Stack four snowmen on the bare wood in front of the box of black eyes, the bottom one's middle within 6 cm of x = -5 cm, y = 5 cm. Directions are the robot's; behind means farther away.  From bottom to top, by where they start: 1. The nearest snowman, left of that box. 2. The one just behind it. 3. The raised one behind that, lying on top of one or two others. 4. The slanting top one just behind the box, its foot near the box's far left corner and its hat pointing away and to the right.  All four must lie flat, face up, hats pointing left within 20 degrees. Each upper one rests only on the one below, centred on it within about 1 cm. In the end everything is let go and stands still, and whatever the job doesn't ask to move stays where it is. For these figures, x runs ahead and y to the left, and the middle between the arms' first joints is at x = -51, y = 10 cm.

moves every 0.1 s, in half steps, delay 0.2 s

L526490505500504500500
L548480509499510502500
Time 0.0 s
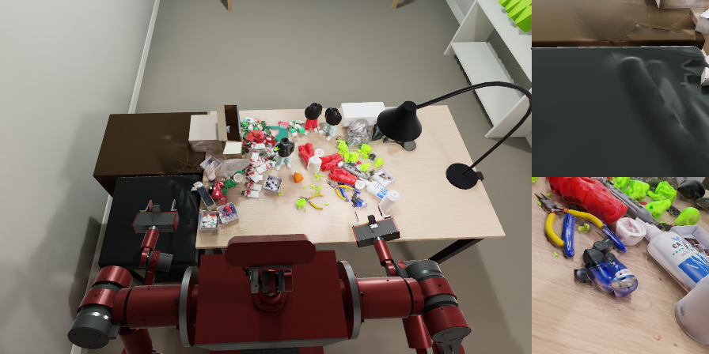C559 R608805385498535594594468514092e632788241 L394806394496538592600500504091e398800250

L579468515499520502500
L601460519497528503500
L608460523497534503500
L612464527497538503500
L612468527497538503500
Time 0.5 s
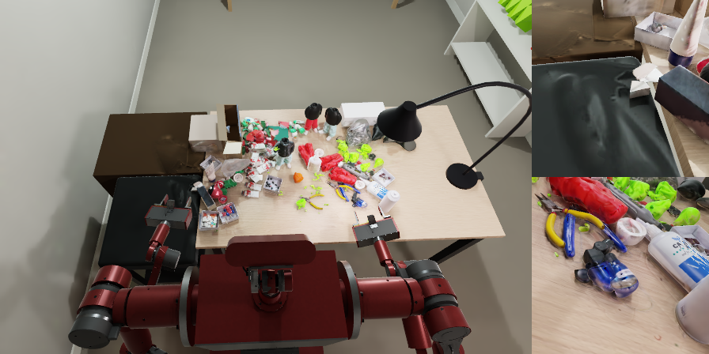C559 R608805385498535594594468514092e632788240 L415799397512540591599499487091e396801258

L610472529497538503500
L611478533499538502500
L614480534499536502500
L596484531499528504500
L579486529501520504500
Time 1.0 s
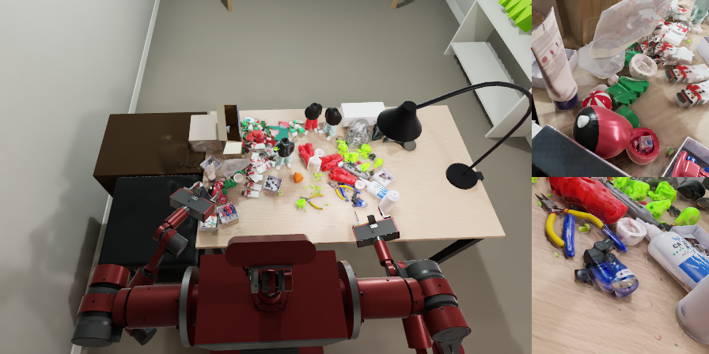C559 R608805385498535594594468514092e632788240 L447792403544542579588498452091e385801283

L552492521501510502500
L529494515501506502500
L511498509
L497500505
L495502504
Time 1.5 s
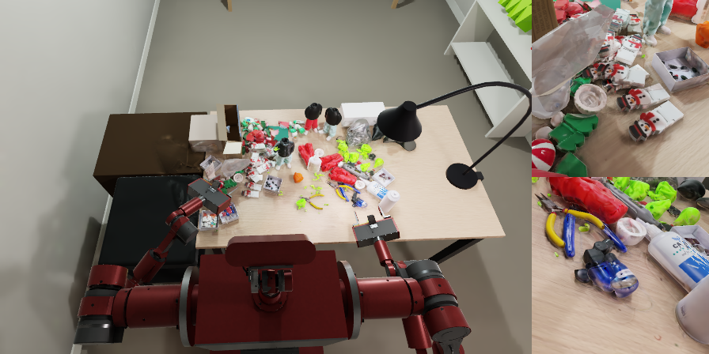C559 R608805385498535594594468514092e632788240 L464789408554543572580498440091e387799299

L495502504
L493502504
L493502504
L496500501
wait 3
L511516503488494503500
L524530506479488508500
L536538509464480512500
L540546509451472516500
L543540511449470519500
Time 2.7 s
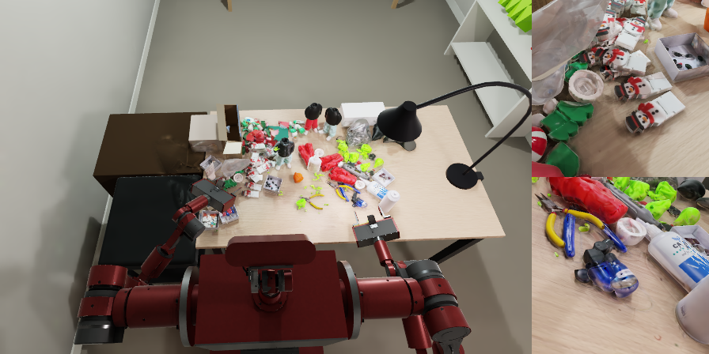C559 R608805385498535594594468514092e632788240 L467795409547555569584496446091e396798304

L542538509445470520500
L542536509445468518500
L542534509445468518500
L544536510447470517500
L547538512449472519500
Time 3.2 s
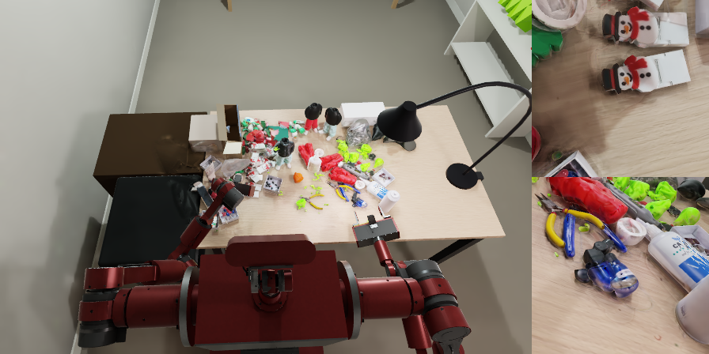C559 R608805385498535594594468514092e632788240 L477808411516591539597492478091e429785327

L532536512464480512500
L520530511479488506500
L504528507490494503500
L495522504
L496512501
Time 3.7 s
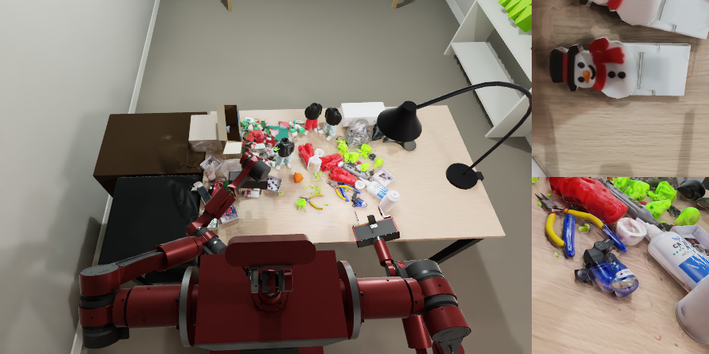C559 R608805385498535594594468514092e632788240 L485819414500600507600500499091e446764343

hold
hold
hold
L498516501
L498532501
L496530501
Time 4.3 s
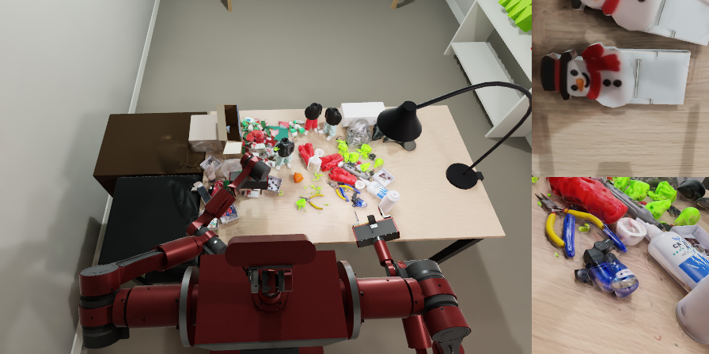C559 R608805385498535594594468514092e632788240 L485821414500600507600500499091e446764343

L498524501
L501514502501500502477
L500504500501500502477
L500500500500500500490
L500500500500500500490
